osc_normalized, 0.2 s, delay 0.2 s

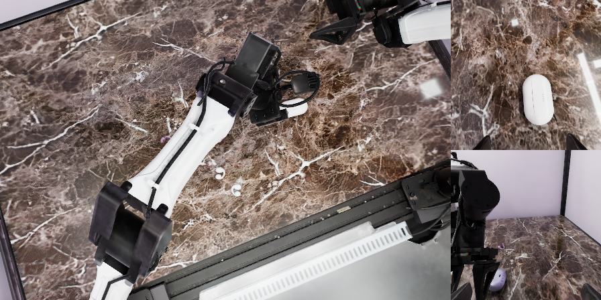R 419 -197 188, 9 99 5, 100 -9 -2, 95. L 306 -110 76, -3 -61 -79, -98 18 -10, 64. Camera 126 91 766, 17 -7 -98, -37 -93 0

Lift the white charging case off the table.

[0.000, 0.000, 0.000, 0.000, 0.000, 0.000, -1.00, -0.005, 0.004, -0.002, 0.006, -0.009, -0.001, -0.37]
